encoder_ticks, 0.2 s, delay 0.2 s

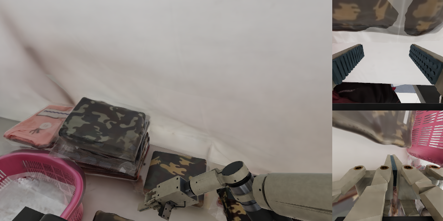R joints -116 -110 -74 70 69 34 147, 623 73 92, 5 73 -69, 4 68 73, 0. L joints -45 96 8 -100 93 -82 90, 383 153 79, 1 -1 -100, -28 -96 1, 70. Base. Camera 408 1 627, 80 0 -60, 0 -100 0
730,795,1207,2848,2836,2440,3720,0,1537,3135,2138,907,3109,1117,3070,70,0,0,2048

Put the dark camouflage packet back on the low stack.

732,803,1235,2859,2816,2416,3722,0,1539,3128,2135,900,3098,1113,3071,69,0,0,2048
